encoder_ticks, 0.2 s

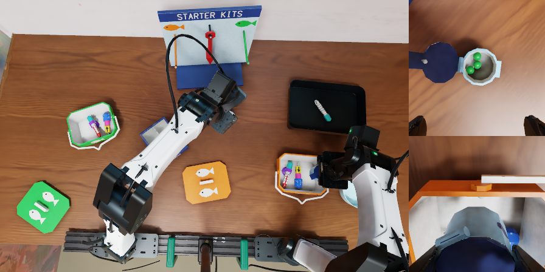R joints -21 87 57 -59 0 71, 236 -348 96, 2 0 -100, -100 6 -2, 44. L joints -34 120 100 -48 6 12, 407 -38 127, 27 -29 -92, -74 -67 0, 65. Camera 145 6 874, 25 1 -97, 3 -100 0
1809,3041,2700,1378,2045,2851,44,1663,3409,3190,1496,2121,2182,65

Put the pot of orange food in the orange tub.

1808,3077,2663,1428,2042,2846,0,1663,3409,3190,1497,2121,2182,66
